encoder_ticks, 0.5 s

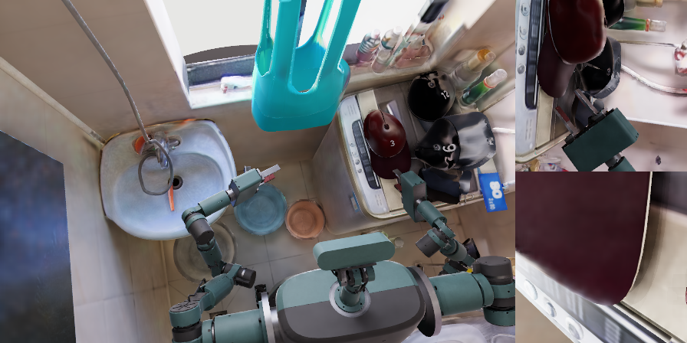R joints 134 -78 44 139 -12 -106 -58, 351 -330 897, 71 6 -70, -69 -17 -71, 55. L joints -131 -111 109 -138 -37 96 -65, 411 105 1051, 35 -91 -23, 11 -20 97, 60. Camera 158 193 2127, 24 -4 -97, -17 -99 0
3569,1159,2552,3626,1914,838,1383,55,560,784,3293,477,1629,3138,1306,60

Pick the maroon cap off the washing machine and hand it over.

3571,1165,2554,3596,1922,869,1377,55,560,784,3293,477,1629,3138,1306,59
